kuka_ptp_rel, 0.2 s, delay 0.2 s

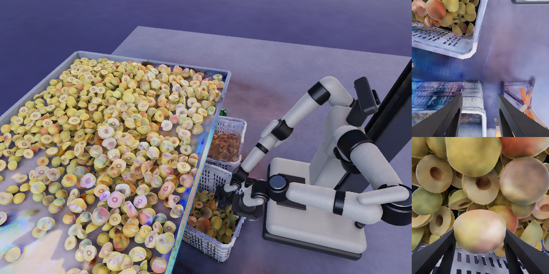R joints -33 -24 -74 -28 -1 35 -25, 442 144 159, 18 20 -96, 98 -7 17, 51. L joints -59 104 -55 -127 5 12 -73, 331 364 520, 0 0 -100, -100 2 0, 38. Camera 381 799 1399, 15 -66 -74, -97 -22 1

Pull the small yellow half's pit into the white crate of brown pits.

R: PTP_REL {A1 2.30, A2 -0.87, A3 6.87, A4 0.74, A5 -9.17, A6 -0.29, A7 -1.42}
R: GRIP(48.2)
L: PTP_REL {A1 -0.11, A2 0.15, A3 0.08, A4 0.17, A5 0.12, A6 -0.31, A7 -0.19}
L: GRIP(39.5)
